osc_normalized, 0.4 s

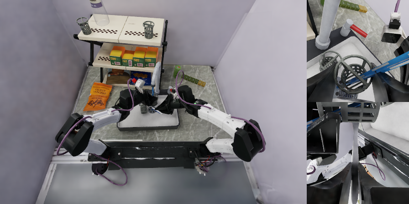R 219 -16 187, 24 84 -48, -30 -41 -86, 13. L 314 11 181, 62 -77 -15, -65 -61 45, 57. Camera -131 33 864, 51 -3 -86, -3 -100 2

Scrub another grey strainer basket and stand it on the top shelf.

[-0.110, -0.076, 0.047, 0.037, -0.061, -0.001, 1.00, 0.000, 0.000, 0.002, 0.000, 0.000, 0.000, 0.63]
